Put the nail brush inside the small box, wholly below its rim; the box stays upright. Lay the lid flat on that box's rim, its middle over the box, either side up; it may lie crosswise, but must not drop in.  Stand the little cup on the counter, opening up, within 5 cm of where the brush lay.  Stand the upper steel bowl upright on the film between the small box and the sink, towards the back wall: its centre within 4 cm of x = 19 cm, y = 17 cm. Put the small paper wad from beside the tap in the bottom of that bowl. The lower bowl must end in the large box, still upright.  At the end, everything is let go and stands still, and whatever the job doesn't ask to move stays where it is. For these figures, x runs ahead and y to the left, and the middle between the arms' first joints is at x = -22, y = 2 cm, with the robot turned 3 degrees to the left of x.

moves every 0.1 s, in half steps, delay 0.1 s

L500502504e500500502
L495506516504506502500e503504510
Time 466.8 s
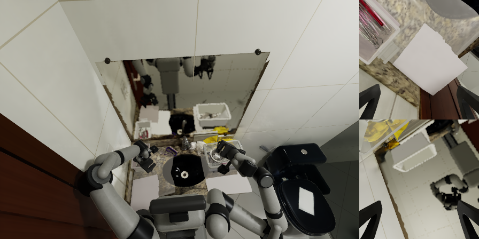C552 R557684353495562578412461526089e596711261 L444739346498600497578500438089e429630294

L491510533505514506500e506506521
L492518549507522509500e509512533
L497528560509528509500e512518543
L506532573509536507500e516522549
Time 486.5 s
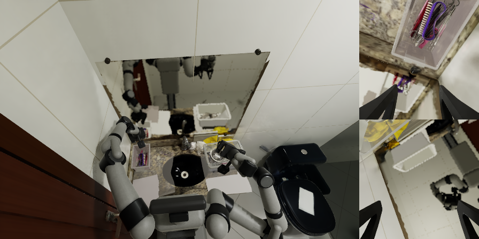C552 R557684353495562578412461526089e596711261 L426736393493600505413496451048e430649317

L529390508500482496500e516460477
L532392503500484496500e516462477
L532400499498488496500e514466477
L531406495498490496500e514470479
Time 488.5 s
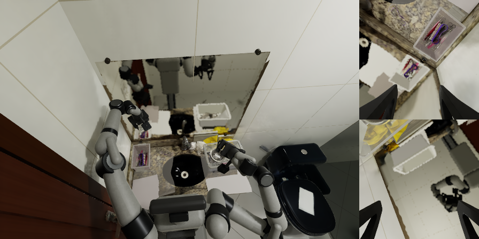C552 R558685354493563577414458527089e596711262 L440694391500600500423500437048e436635308

R507496531497506518500e506500521
R511494537496508520500e508500525
R510494543496508524500e508498529
R508494547496508526500e509498531
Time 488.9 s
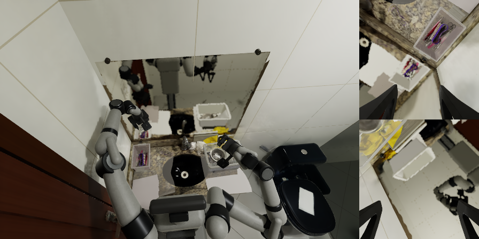C552 R559685360487566574422447533089e598711266 L440694391500600500423500437048e436635308

R508496549494510526500e509496533
R510498553492512525500e509494537
R509500557490512527500e509492539
R505504561490512529500e509492541
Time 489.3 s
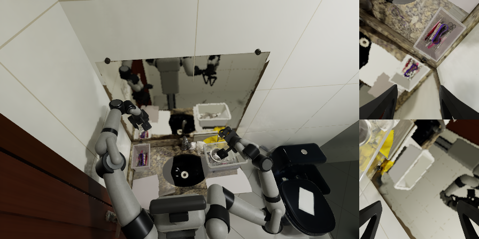C552 R560687370478568570437435543089e599711273 L440694391500600500423500437048e436635308

R505506563488514529500e508490543
R503510560486514527500e508488543
R501512560484516525500e507484543
R499520562482518525500e507482543
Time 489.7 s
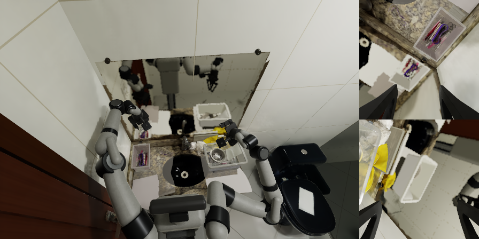C552 R560691382468571563456430556089e601709281 L440694391500600500423500437048e436635308

R497524560480518522500e505480543
R495528556480518520500e505478543
R494530552479520516500e503476540
R494536548477520514500e503474540
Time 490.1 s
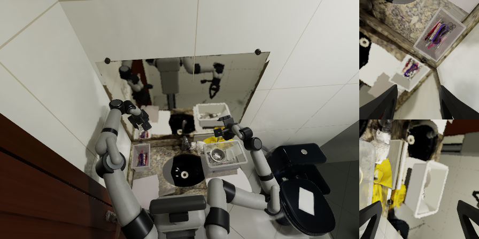C552 R558699393463575554476436573089e602706290 L440694391500600500423500437048e436635308

R495540542477520512500e501474538
R495542538477522508500e499472534
R496546530478524504500e499470532
R498546522478524502500e500468528
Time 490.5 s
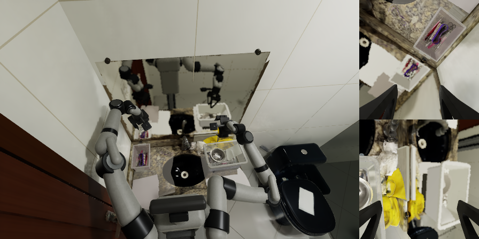C552 R555710400462582543493451587089e602701297 L440694391500600500423500437048e436635308

R501550514476524500500e498468526
R503552508476524496500e496468524
R508548503478522494500e496468522
R512546495481522492500e497466518
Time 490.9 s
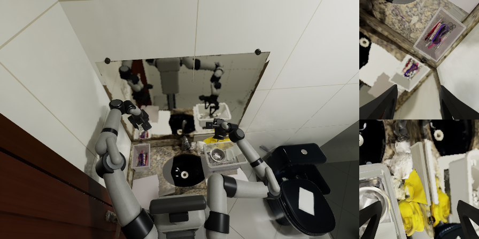C552 R553724401466589530508471595089e601695303 L440694391500600500423500437048e436635308

R517548489481524488500e497468514
R519546484481522486500e495470514
R524538480483522487500e495470510
R528534478485522485500e495470508
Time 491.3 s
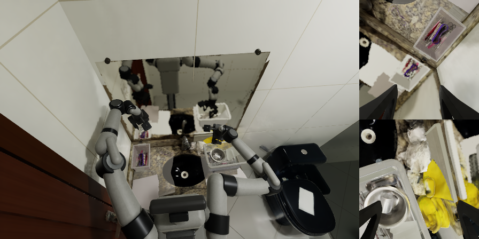C552 R554736396475595518522487597089e600690306 L440694391500600500423500437048e436635308

R530534474487520483500e496472506
R530530474487518483500e496474504
R532524475489516483500e496474504
R532518475491516485500e498478502
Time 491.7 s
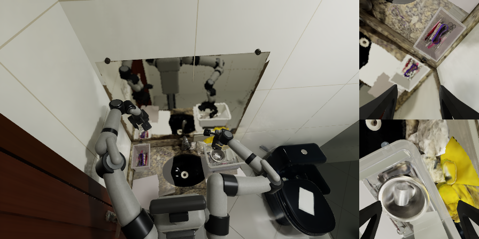C552 R558745389486599507533498594089e599685307 L440694391500600500423500437048e436635308

R532514477493514485500e498480500
R530514478495512486500e498482500
R525510484497510486500e498486500
R525504488497508488500e498488500
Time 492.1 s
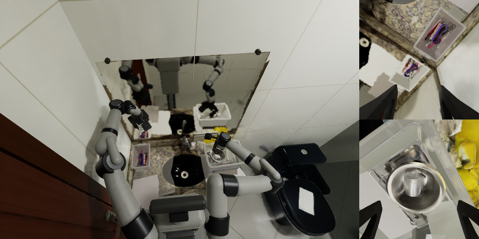C552 R562749382495600501541502591089e599681307 L440694391500600500423500437048e436635308

R521500494499506492500e498490500
R512500497500504496500e500494500
R510500499e500498498
R508500501
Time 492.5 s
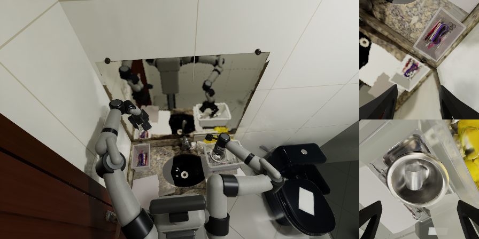C552 R565750381499600500544501590089e598680307 L440694391500600500423500437048e436635308

R506500500
R504500500
R506500500
R504500500
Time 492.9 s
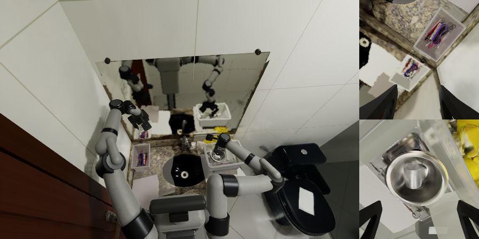C552 R565750381499600500545501589089e598680307 L440694391500600500423500437048e436635308

hold
hold
hold
R500522496506512497495
R499544494512524495495
